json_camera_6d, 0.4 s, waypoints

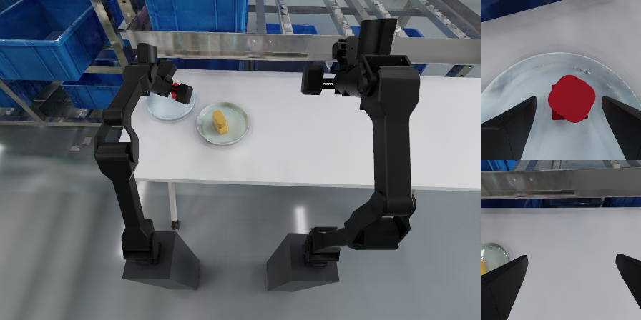R 229 -200 625, -3 -34 94, 100 0 4, 86. L -237 -250 924, 24 -9 97, 92 33 -20, 64. Camera 718, 2 -50 -87
{"right": {"position": [0.229, -0.200, 0.625], "rotation": [0.013, -0.941, -0.339, 0.999, 0.001, 0.036], "gripper": 0.086}, "left": {"position": [-0.237, -0.250, 0.924], "rotation": [0.306, -0.939, -0.159, 0.922, 0.334, -0.199], "gripper": 0.064}}

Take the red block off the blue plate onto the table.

{"right": {"position": [0.229, -0.200, 0.625], "rotation": [0.013, -0.941, -0.339, 0.999, 0.001, 0.036], "gripper": 0.086}, "left": {"position": [-0.234, -0.251, 0.935], "rotation": [0.307, -0.938, -0.162, 0.921, 0.335, -0.198], "gripper": 0.019}}
